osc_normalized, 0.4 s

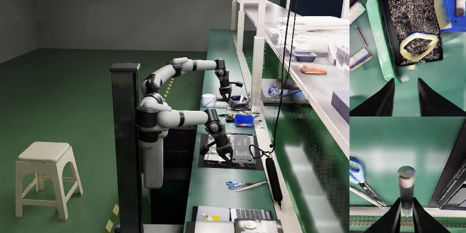R 384 -224 68, 39 -5 -92, 9 100 -2, 13. L 457 504 122, 20 -5 -98, -25 -97 0, 27. Base. Camera 157 -1741 832, -1 94 -34, 100 1 0

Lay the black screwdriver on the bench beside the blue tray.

[0.046, 0.293, 0.018, 0.042, 0.000, 0.011, 1.00, -0.117, 0.202, 0.036, -0.015, -0.065, -0.041, 0.39, 0.000, 0.000, 0.001]
